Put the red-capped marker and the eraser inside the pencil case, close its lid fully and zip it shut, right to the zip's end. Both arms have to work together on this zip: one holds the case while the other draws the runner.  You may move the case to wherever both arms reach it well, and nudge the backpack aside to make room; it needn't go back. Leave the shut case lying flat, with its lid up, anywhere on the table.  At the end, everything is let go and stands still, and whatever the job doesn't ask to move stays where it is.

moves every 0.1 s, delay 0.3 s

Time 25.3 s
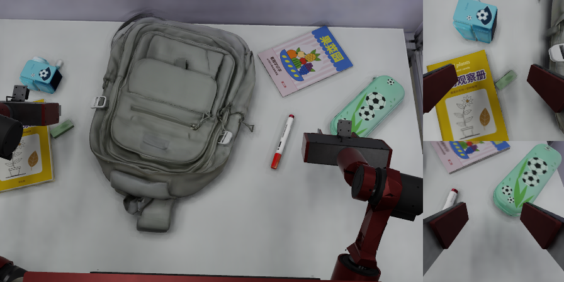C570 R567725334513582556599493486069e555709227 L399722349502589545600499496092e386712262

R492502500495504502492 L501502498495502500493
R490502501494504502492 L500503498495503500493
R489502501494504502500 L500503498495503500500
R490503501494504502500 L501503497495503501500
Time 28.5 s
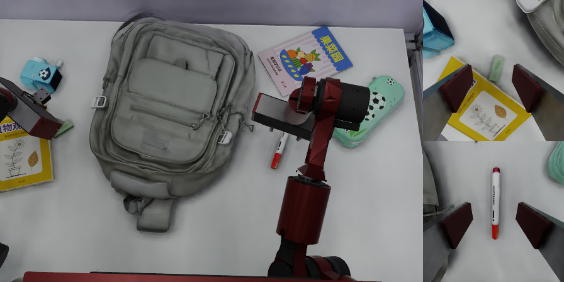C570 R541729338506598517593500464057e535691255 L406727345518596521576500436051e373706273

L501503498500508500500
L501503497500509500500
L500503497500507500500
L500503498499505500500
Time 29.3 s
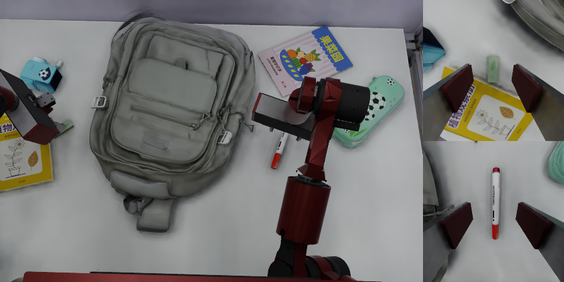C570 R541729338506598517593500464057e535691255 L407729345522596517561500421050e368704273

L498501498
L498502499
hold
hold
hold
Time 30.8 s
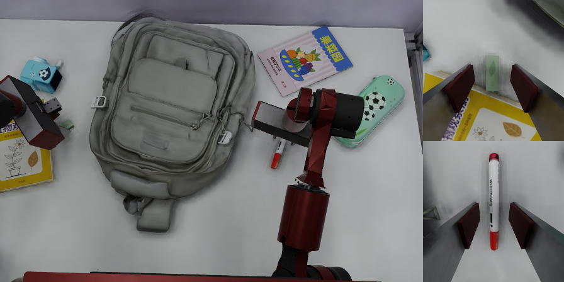C570 R541737337507598517593500463038e536694251 L408737345522596517560500420047e367705269

R500506500500500500495 L499506499499500500495
R500501500500499500495 L499502500499500500495
R500500500500500500490 L500500501500500500490
R500500500500500500490 L500500500500500500495
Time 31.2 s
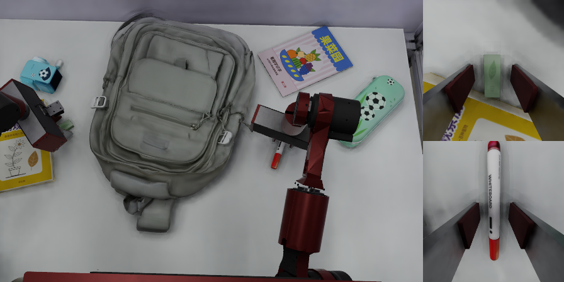C570 R541741337507598517593500463036e537694250 L408741345522596516560500420045e367706268

R500500500500500500490 L500500500500500500490
R500500500500500500490 L500500500500500500495
R500500500500500500490 L500500499500500500490
R500500500500500500492 L500500500500500500495
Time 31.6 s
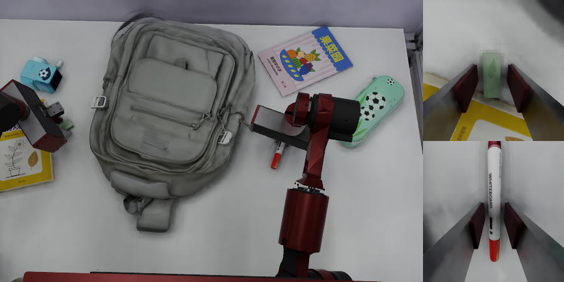C570 R541741337507598517593500463022e537695250 L407741345522596516560500420034e367706268

R500500500500500500493 L500500500500500500490
R500500500500500500495 L500500500500500500495
R500500500500500500495 L500500500500500500490
R500500500500500500505 L500500500500500500495
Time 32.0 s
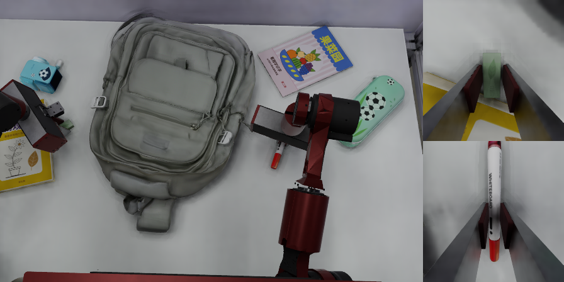C570 R541741337507598517593500463014e537695250 L407741345522596516560500420020e367706268

L500500500500500500491
L500500500500500500495
L500500500500500500495
R500484500 L500487500501501500495
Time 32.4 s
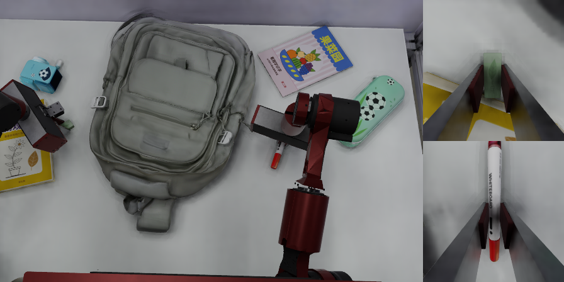C570 R541741337507598517593500463014e537695250 L407741345522596516560500420020e367706268

R500469500 L500473500501501500505
R500463501 L500459501502501499500
R500463500 L501451501502502499500
R499463501 L512454501503502499500
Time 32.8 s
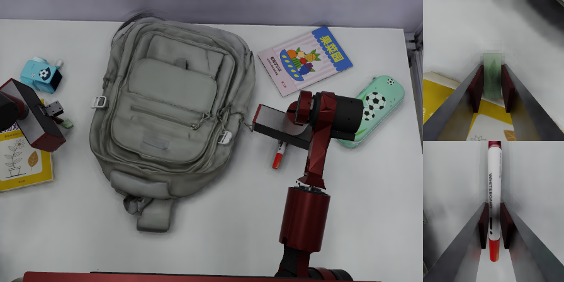C570 R542738336507599516593500463014e536694252 L408738344522596516559500419020e367705269

R499463501 L523457502504502498500
R500479501 L515477501
R500494501 L504494501
hold
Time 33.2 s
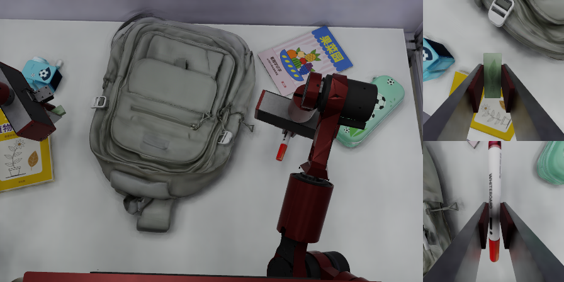C570 R542722336507599516593500463014e534690257 L411719344524595519557502418020e368701278

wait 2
L516486500
L531472500502502499500
L536467501503503499500
L535468500503502499500
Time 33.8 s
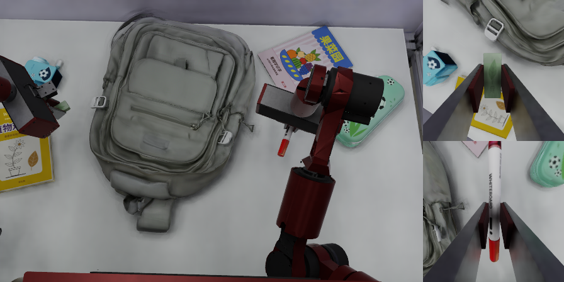C570 R542718337507598517593500463014e534688259 L415714344525595520556502417020e372700282

L536467501503502498500
L536467501503502498500
L536467500503502498500
L536467500503502498500
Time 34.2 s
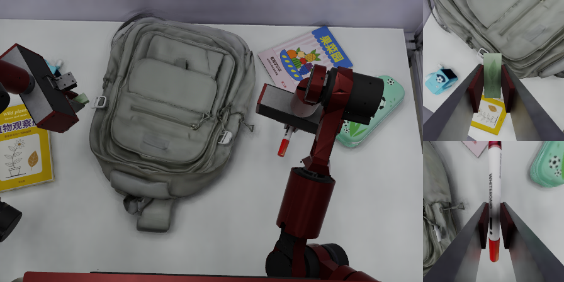C570 R542718337507598517593500463014e534688259 L431699343527594522554504416020e385695293

L536467500503503499500
L536467501503503499500
L521481501
L505494500
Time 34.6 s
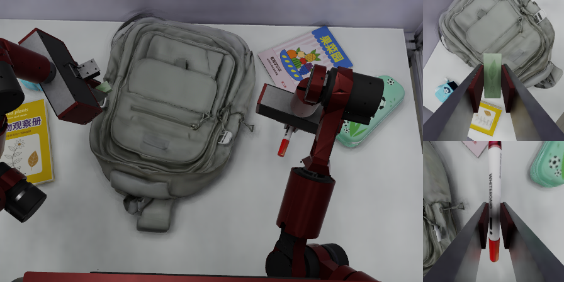C570 R542718337507598517593500463014e534688259 L445687343530592525551506414020e397690302

hold
hold
hold
R508504497e504503500
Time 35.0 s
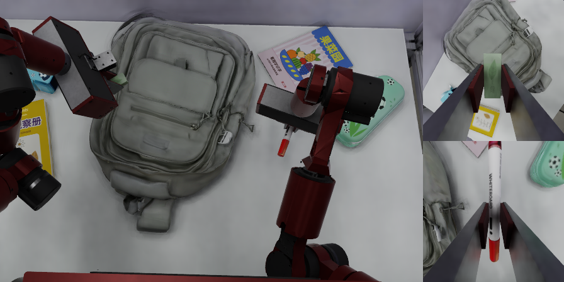C570 R542718337507598517593500463014e534689259 L452680343532591526549508413020e404685306

R531512491498500501500e514512498
R558520482497501502500e527521497
R579523472497501501500e538529493
R591519463e545532488
R592514457500500497500e548531484
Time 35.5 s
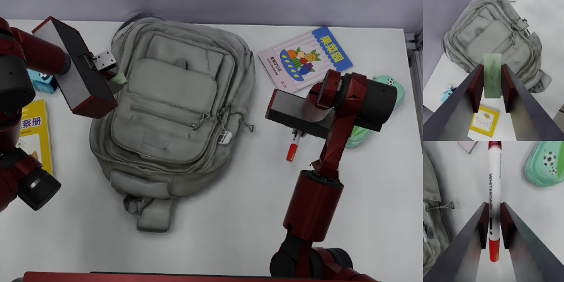C570 R554722332505599514593501463014e540694257 L452680343532591526549508413020e404685306

R583506457501499495500e546526482
R563500465501499495500e537519485
R539498477501499496500e524511489
R515499491e509504495
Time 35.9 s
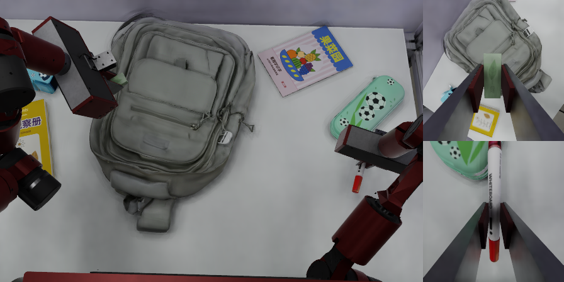C570 R591728314508599513594498465014e556705253 L452680343532591526549508413020e404685306

R503500498
hold
hold
hold
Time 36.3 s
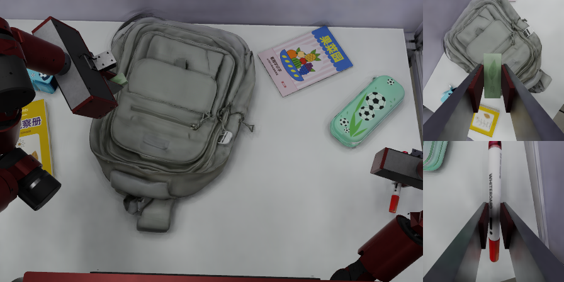C570 R601728308511598514594494465014e564709249 L452680343532591526549508413020e404685306

L503501501e502500500
L510503503499499499500e505500500
L520506507498499498500e509500500
L531509510497499497500e514500499
L539511512496499497500e518499499
L546514513497499497500e522499498
